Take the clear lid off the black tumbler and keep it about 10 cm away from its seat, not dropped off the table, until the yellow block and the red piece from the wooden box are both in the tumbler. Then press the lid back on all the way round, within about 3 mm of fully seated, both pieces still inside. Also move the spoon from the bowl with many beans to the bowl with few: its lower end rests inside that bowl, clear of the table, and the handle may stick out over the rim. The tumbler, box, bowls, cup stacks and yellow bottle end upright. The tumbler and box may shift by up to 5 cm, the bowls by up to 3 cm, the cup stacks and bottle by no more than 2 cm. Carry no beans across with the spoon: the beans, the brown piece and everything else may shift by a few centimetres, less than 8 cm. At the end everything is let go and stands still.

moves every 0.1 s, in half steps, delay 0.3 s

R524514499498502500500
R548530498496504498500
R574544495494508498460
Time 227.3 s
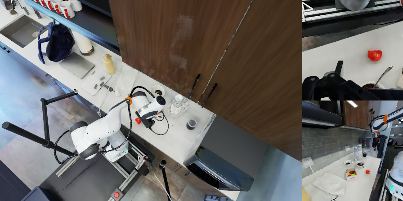C563 R485823371466594497441481579084e405745315

R590554492492508498460
R601556491490510498460
R607554491490510498460
R608550493490512498465
R610548493490512496473
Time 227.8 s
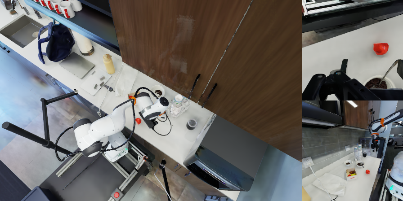C563 R493829372468595497443483581068e411742319

R612548495492512496482
R612548497492512496491
R612548501492514496500
R612548505492516496500
R612548511494518496500
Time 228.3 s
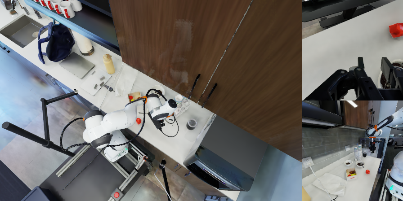C563 R510840372470595496450488585028e425737330

R609548515496520496500
R609546519498522494500
R611546519498524494500
R611546521498524494500
R611546523498524494500
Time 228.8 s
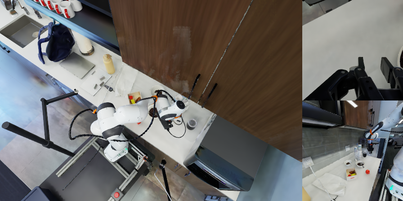C563 R528849373474597496456492590028e441736341

R611548525498526492500
R611548527498526492500
R611548527498526492500
R611548527498526492500
R613548525498526492500
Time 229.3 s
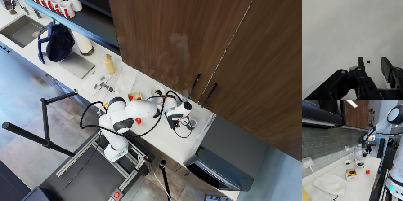C563 R546858377479598498467495594028e455740351

R613548527498526492500
R613548527500524492500
R615546529500524492500
R614526535498518494500
R614504541498514496500
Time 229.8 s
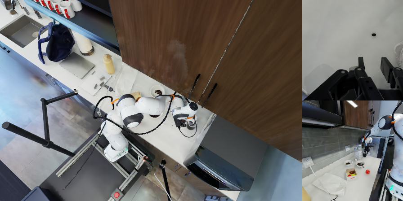C563 R563867382485599500480497598028e468747361

R602470547498504500500
R588444548498498506500
R570458541498494508500
R558480535498494506500
R541506520498496506500
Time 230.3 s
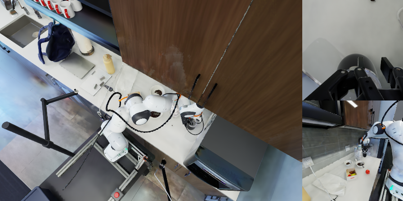C563 R580869387489599499486499599028e479756367

R526522511498498506500
R516520505
R510510502
R508500502
R506494502
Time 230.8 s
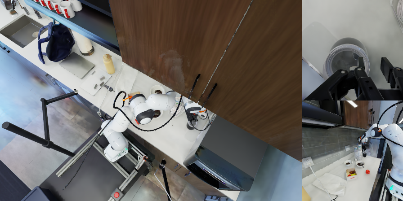C563 R588867392488599497483500599028e484762370

R504492502
R502496502
hold
R500504502
R500504502
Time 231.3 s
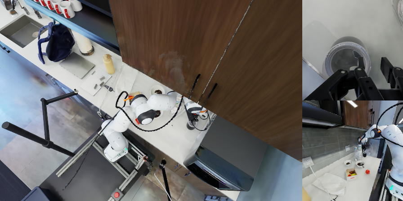C563 R589867392486599497483500599028e486764370

hold
hold
hold
hold
R510502496
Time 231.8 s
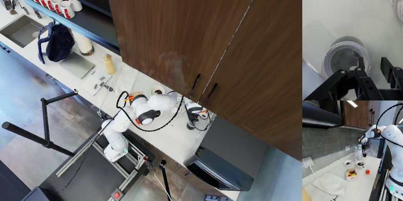C563 R589867393486599497483500598028e487764370

R520504495
R520514495
R514524497
R508528500
R504524502
R506516504
R506508504
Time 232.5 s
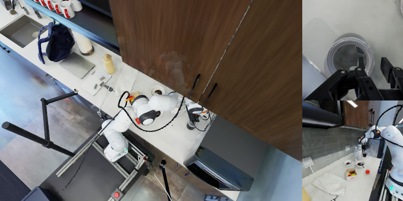C563 R591869391486599497483501599028e488766370

R508502504
R508502504
R508502504
R506502502
R506502502
R504502500
R502502500
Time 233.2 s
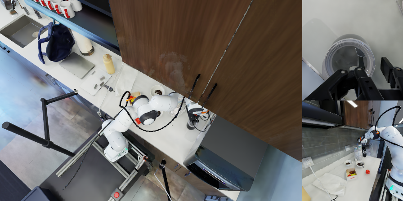C563 R591871392485599497483501599028e489767370

R500502500
hold
hold
hold
hold
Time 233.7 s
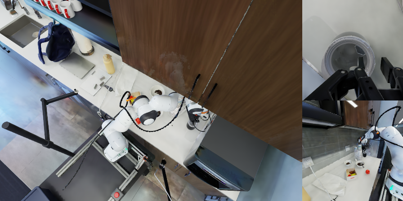C563 R592871392486599498483500599028e489767370

R498502500500500500472
R498502500500500500472
R496502500500500500476
R494504500500500500485
R494504498500500500491
R494502498500500500491
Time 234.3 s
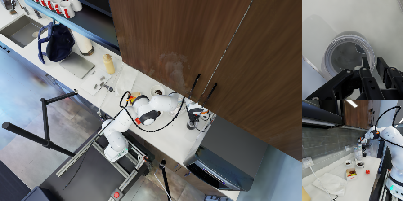C563 R592871392486599498483500599016e489767370

R492480498500500500491
R492456498
R478436493498490500491
R465418486498482500491
R439430473496468498491
R418452462494458498491
R402476455492450496491
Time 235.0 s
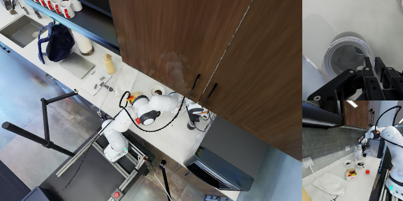C563 R593869392487599498481499598009e488766370

R398490453494448494491
R396496455494446494491
R396496455494446494491
R404498458496444494491
R412500460496444494491
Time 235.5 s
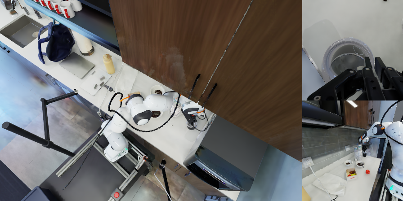C563 R582865387490599494456501590009e479756367

R424506462498444494491
R434512465498444496491
R447520470498444498491
R459526472498444498491
R473532477498444500491
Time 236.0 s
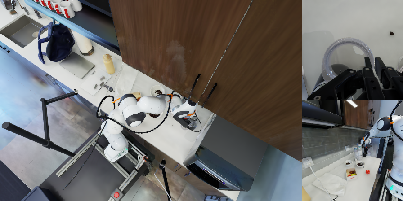C563 R568869382494599490430503572009e469748362

R483538477498444500491
R493542478496444502491
R501548478496444502491
R507562480496450504491
R511574482496454504491
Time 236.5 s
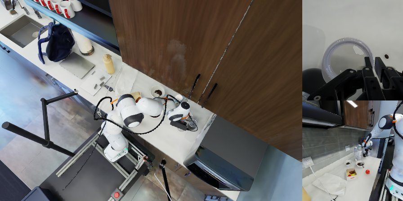C563 R559879378497599489408502540009e467746360

R515574485496466502491
R517570489496478500491
R518550491496486498491
R518532493498492498491
R520510495
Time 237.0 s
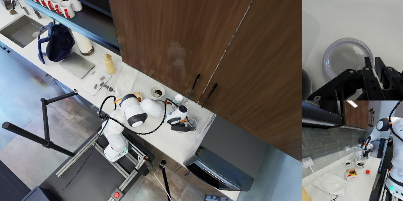C563 R558891376497599487401499513009e472750362

R520498495
R518496495
R518496495
R518496495
R518496495
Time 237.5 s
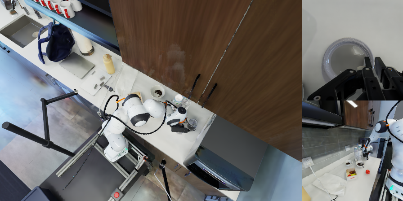C563 R558897376498599487400499509009e476752364

R516496497
R514496497
R510498498
R506498500
hold
hold
